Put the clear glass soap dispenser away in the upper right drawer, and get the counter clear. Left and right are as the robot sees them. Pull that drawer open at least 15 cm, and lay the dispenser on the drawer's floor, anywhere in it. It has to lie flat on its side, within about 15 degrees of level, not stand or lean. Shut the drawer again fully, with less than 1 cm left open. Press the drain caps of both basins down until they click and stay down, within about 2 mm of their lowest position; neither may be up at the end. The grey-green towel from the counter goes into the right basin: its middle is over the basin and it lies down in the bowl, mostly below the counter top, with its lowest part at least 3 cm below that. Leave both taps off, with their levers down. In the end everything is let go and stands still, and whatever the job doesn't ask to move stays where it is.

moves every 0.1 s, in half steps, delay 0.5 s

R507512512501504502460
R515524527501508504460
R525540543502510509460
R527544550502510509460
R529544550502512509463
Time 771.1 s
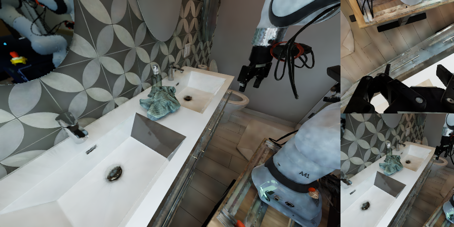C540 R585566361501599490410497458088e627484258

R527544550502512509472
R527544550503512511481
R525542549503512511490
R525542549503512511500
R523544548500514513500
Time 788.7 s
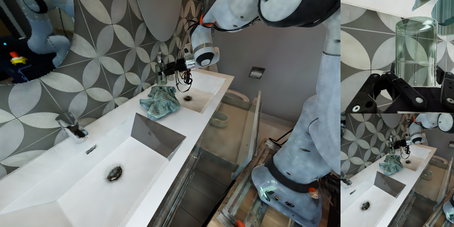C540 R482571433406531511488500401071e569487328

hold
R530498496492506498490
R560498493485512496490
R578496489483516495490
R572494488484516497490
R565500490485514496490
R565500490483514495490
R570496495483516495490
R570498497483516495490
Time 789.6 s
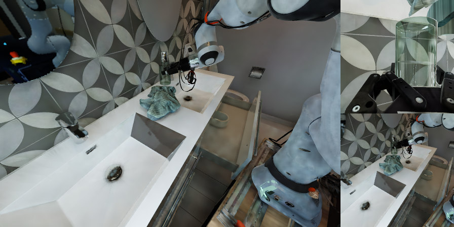C540 R490570433407533515482493402071e573484326

R568502497483516495490
R568502501483516495490
R570500504480518496490
R563500506482516497490
R562502508483516495490
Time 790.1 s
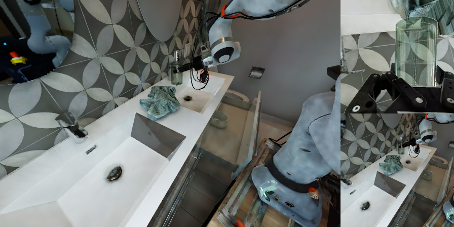C540 R509569432411539523467478408071e585478321

R564502508481516494490
R564500510483516495490
R564500510483516495490
R566504511479518494490
R554502509483514495490
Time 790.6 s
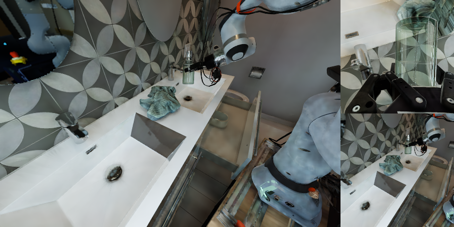C540 R527570433416546529452464420071e594475317

R557500511485514496490
R563502512481518494490
R557502511483514495490
R555500510485514496490
R561504512481516494490
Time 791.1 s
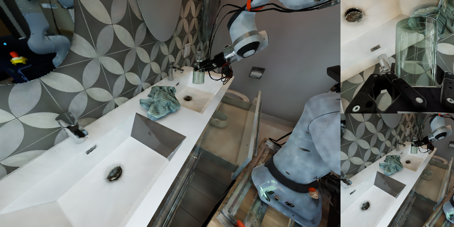C540 R544571436423555533439454436071e601473315

R563506514481516494490
R562504516482516497490
R564512515481518494490
R561512514481516492490
R559510513483514495490
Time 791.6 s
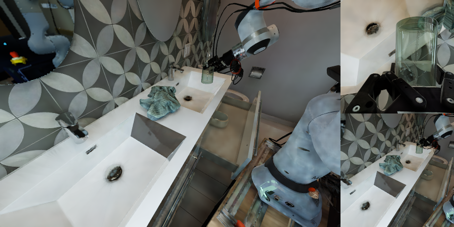C540 R559572438431563534429447454071e604473314

R562512516480516496490
R563516514483516495490
R560516515483514495490
R561518514481516494490
R563520514481514494490
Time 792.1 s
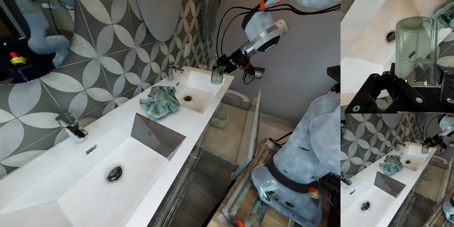C540 R576575441439572533421443477071e604474316

R558520515483514495490
R558522515482516497490
R566526515481516494490
R564524515481516494490
R562524516483516495490
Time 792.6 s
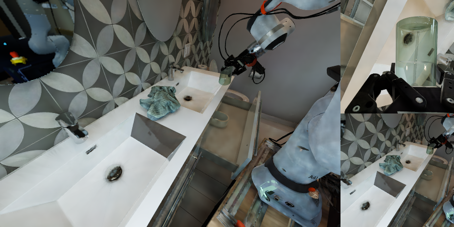C540 R593580444446579529417444499071e599476323

R563526514483514495490
R564526515480516496490
R561526518480516496490
R561526518482516497490
R560532515480516496490
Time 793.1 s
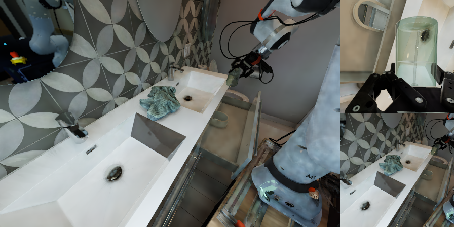C540 R609586447453586522417449522071e593482334

R559534513480516496490
R552542515478518496490
R548548514478518496490
R536558513480516496490
R526566510480516496490
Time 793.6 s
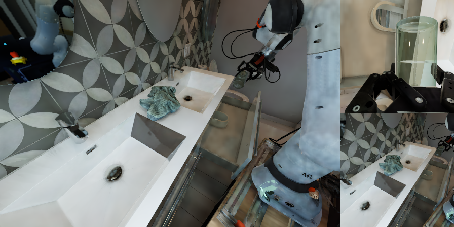C540 R626594450460590514420458543071e591492348

R519566508480516496490
R508566507482516497490
R503568505484514497490
R498570501486512498490
R496572505490510497490
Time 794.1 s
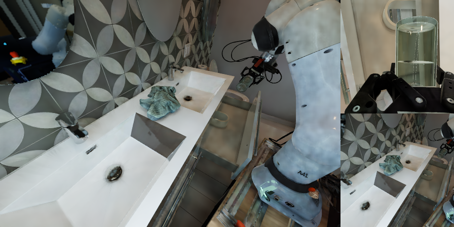C540 R638606452465593503428471563071e594505360

R498570506494506498490
R501570504494504498490
R499572504
R498574506
R497572503
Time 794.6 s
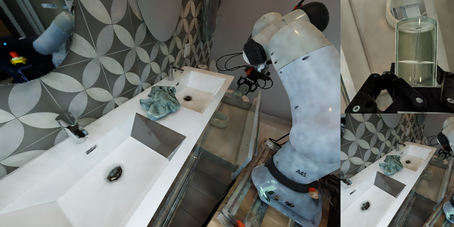C540 R639624453467594493436483575071e594518368

R499572504
R498572506
R499574504
R499566504
R499554502
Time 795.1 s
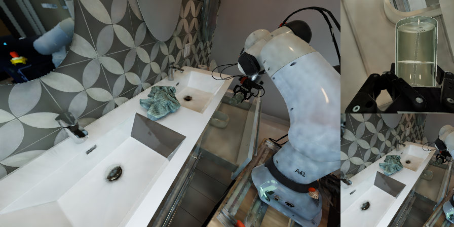C540 R638642454468594491438487578071e595529373

R499542502
R502536501
R502532501
R502526501
R500514500
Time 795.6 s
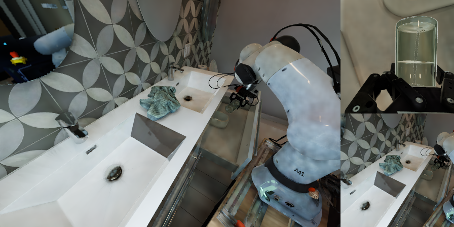C540 R637660455468594491438487577071e597540376

R500512500
R502514499
R503520497
R502522499
R500518500
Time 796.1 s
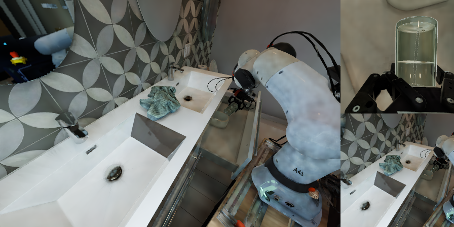C540 R637667455468594491438487577071e598545376

R502512501
R503508497
R503504497
R503504497
R501504496
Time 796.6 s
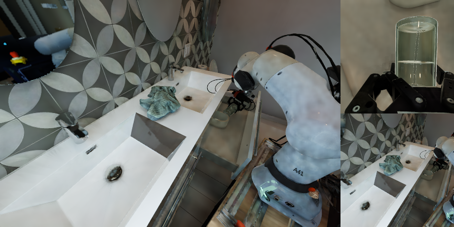C540 R636670455468594491438487577071e599547377

R501504496
R501504498
hold
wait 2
R502502501500500500516
R502502501500500500516
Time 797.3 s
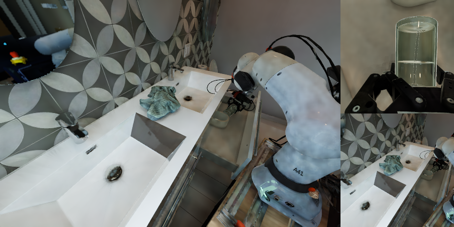C540 R637671455468594491438487577071e599548377

R500500500500500500516
R499500498500500500512
R502470494
R504438495
R506396493499500502460
R507384490498500499460
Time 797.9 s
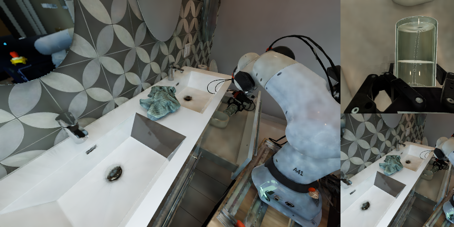C540 R637671456468594491438486577080e599547377

R509386484500500500460
R506390481500500500460
R507394462506498502460
R509398446512496503460
R509416432515496506460
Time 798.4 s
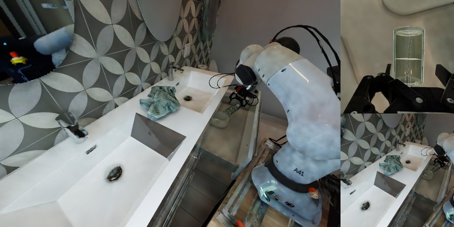C540 R638656456467594492438485578081e597538375

R509432434515496504460
R520456439517494505469
R528468441519494506478
R533474445519496508487
R537484446521494508500
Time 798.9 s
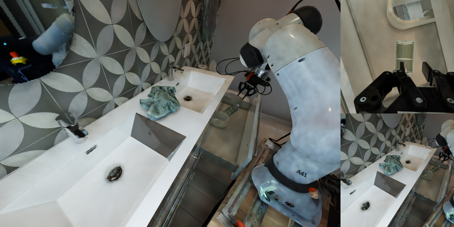C540 R640627448465594497438479575036e592517368

R540494449522494509500
R547504447522494509500
R548504449522494509500
R545504453522494509500
R545506453522494509500
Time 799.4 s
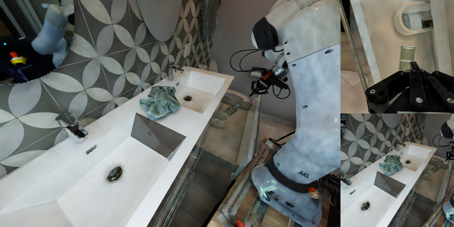C540 R647616433459590511436463567000e593502358

R538522455522494509500
R533536458522494509500
R528544462519494508500
R508556481511496505500
R487562500506498502500
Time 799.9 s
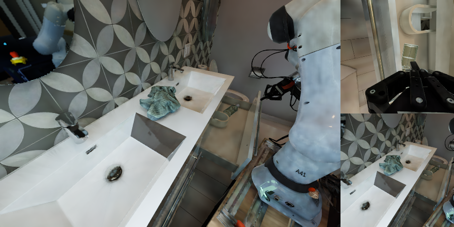C540 R659617420451583526436445554000e603497355

R475568507
R474542511
R474510517
R468496524
R465500521
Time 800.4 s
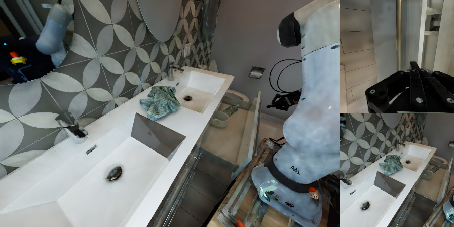C540 R666626411444575537438433542000e613501358

R455504526
R434500539
R442500535
R442500535
R449500533
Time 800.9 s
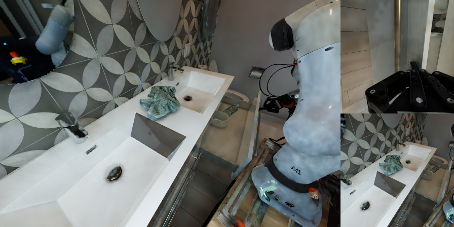C540 R659633415445575537437434541000e610504361

R446500536
R441502539
R431500544
R431500542
R436500542
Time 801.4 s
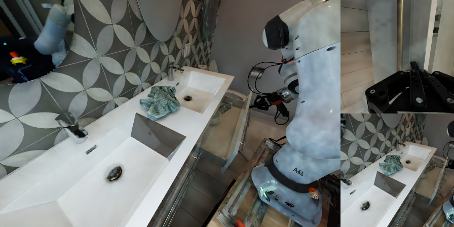C540 R646633423444575537438433541000e603503360

R439500538
R441500539
R441500539
R446500534
R456500529
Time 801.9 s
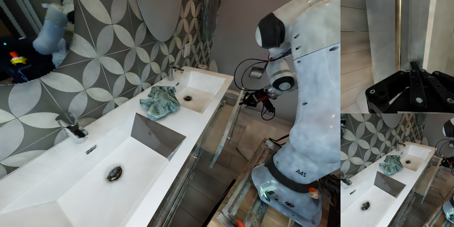C540 R631633433445575537437434541000e596502359

R469500522
R478502517
R486502511
R486502511
R485502510
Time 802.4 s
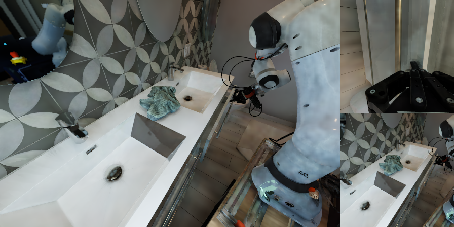C540 R616633442445575537438434541000e590503358

R482502511
R482502513
R482502511
R485502510
R490502507
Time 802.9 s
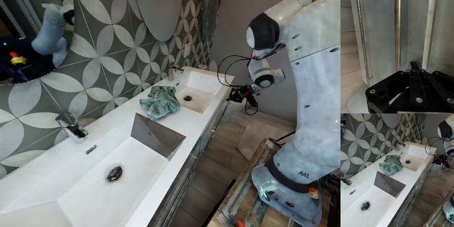C540 R612633445445575537438434541000e588503358

R492502506
R492502506
R492502506
R490500505
R490500505
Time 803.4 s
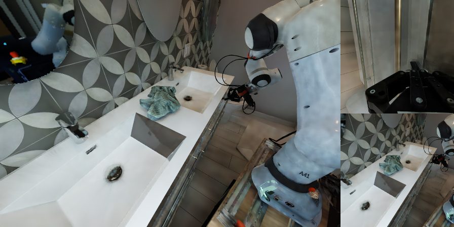C540 R609633447445575537437434542000e587503358

R490500505
R490500505
R490500505
R504474493
R516448480
R519408470503492497500
R511390468503484490500
R487386480503478482500
R474392488502476478500
R455422497502476478500
R447448503502478480500
R438482511501482482500
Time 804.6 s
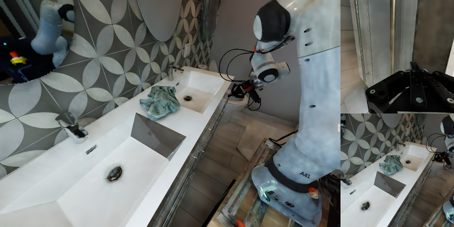C540 R613620444445575536435434537000e589495351

R437496517503484484500
R440506520501486488500
R442510521501488488500
R439512524501488488500
R435512523504488487500
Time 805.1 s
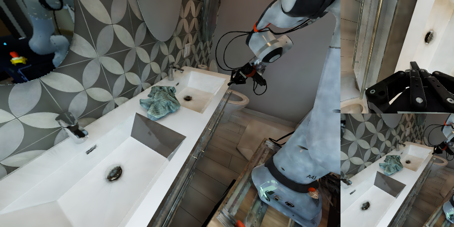C540 R602598444452583528418446519000e589483335

R438512521504488487500
R439510522501488488500
R439514522501488488500
R441516524501488488500
R441524522501490490500
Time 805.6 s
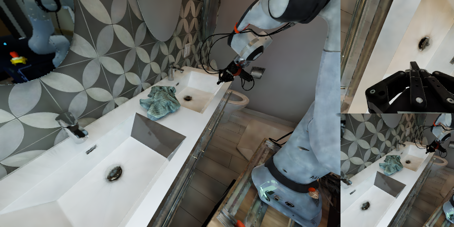C540 R585600449458587525411455506000e581485334

R441528522501490490500
R447534524502492492500
R446538522502492492500
R450544521502494494500
R454550522501496496500
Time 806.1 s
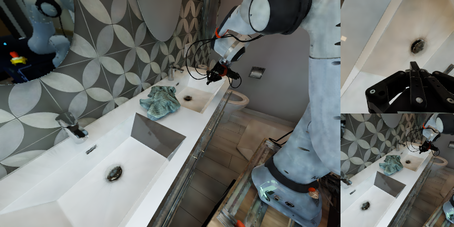C540 R568603454464591522407464494000e572490337

R461556520
R465558519501498498500
R468560518
R468556518
R482536511
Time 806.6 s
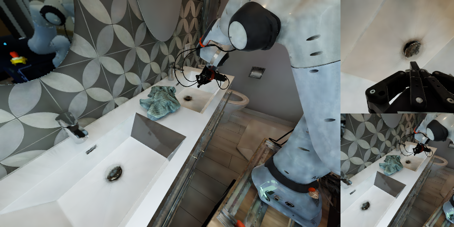C540 R554613459468593520405470487000e563499341

R485528510
R485526508
R483536510
R487532509
R492512506
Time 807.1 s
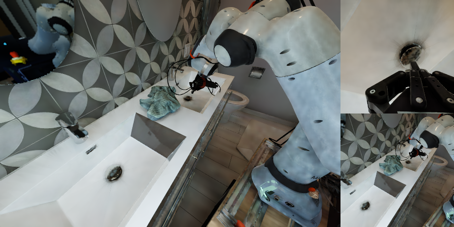C540 R545628463469593520405472485000e557510347

R494508505
R494512505
R493516504
R494516507
R493514504
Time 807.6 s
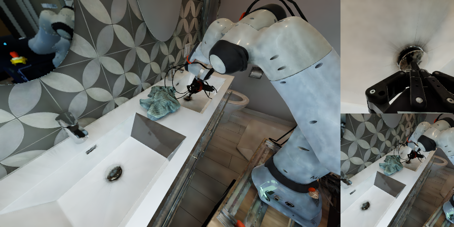C540 R541634464469593520405472485000e555516349

R493514504
R494512505
R499506504
R500506500
R501506498
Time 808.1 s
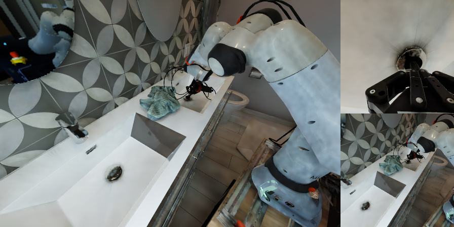C540 R540637465469593520405471485000e555518350

R501506498
R501506498
R501506498
R500506500
R500506500
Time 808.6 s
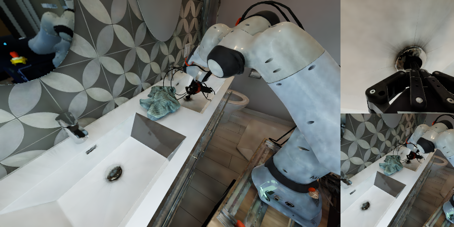C540 R539638466469593520405471485000e555518350

R502478486
R504448472
R504416449
R503404434502498501500
R503424418501494498500
R503436411503492497500
R502442407504492495500
R503442405503490497500
R500452415501492496500
R500460429502494499500
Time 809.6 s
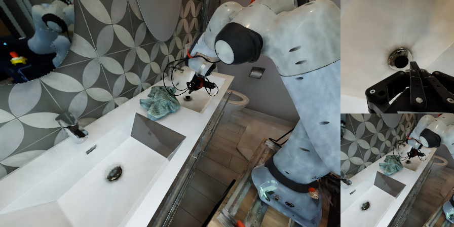C540 R539622455468592521406471484000e557505340

R497468439503494497500
R492472435501492498500
R488472434501492498500
R486474433502494499500
R482480432503494497500
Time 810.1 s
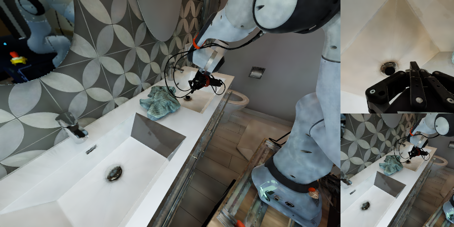C540 R539609434469593520407474476000e566486322

R478484431503492497500
R477484435502492499500
R475488434501492498500
R475492436501492498500
R469494441503494497500
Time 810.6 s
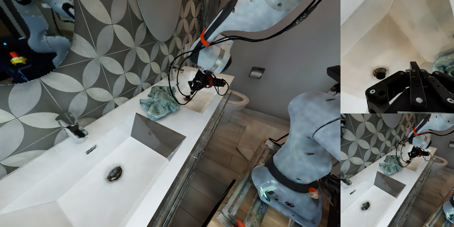C540 R535602417469593520408476469000e581477313

R464498437505494497500
R466498438502492499500
R467496440502492499500
R465496442502492499500
R464500439502492499500
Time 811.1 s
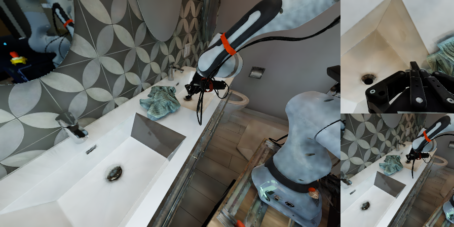C540 R528599401470593519410479461000e603473313

R464500439502492499500
R465498442502492499500
R465498442502494499500
R465498442502494499500
R465498442503492497500
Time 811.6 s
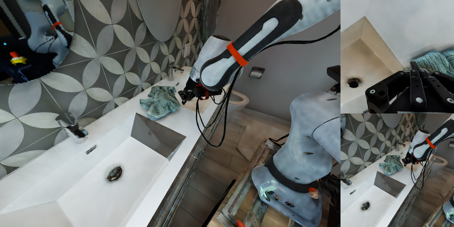C540 R518599385470593520413482454000e605472309

R465498442503492497500
R466498444503492497500
R464500444502492499500
R465502442502494499500
R462502443502494499500
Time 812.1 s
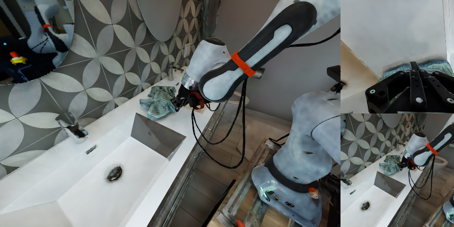C540 R508599369470593519417484447000e603472306

R460500445503492497500
R459502448503492497500
R459504446503494497500
R457508448502494499500
R456510450502494499500
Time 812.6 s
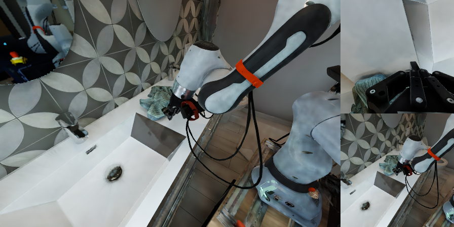C540 R498599353470594519421487440000e600471303

R454510451502494499500
R451514452502494499500
R450516456
R450518458501496498500
R449520462
